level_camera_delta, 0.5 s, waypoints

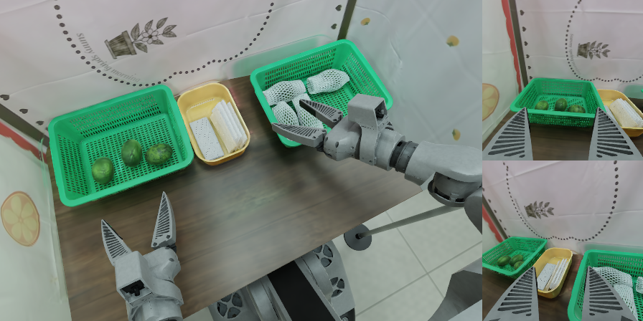R 114 598 337, -70 43 57, 69 18 70, 91. L -217 611 119, -39 37 84, 90 -3 43, 119. Camera 827, 0 93 35, 100 0 0

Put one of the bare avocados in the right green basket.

R309525507487450488492
